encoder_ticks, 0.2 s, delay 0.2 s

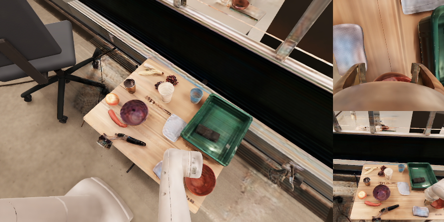R joints -42 45 67 94 -47 57 -45, 475 -232 103, 20 8 -98, 97 -15 19, 104. Camera 331 -265 876, 35 29 -89, 64 -77 0
1567,2564,2805,3115,1518,2702,1534,104

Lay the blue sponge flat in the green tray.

1554,2522,2853,3292,1433,2686,1678,104
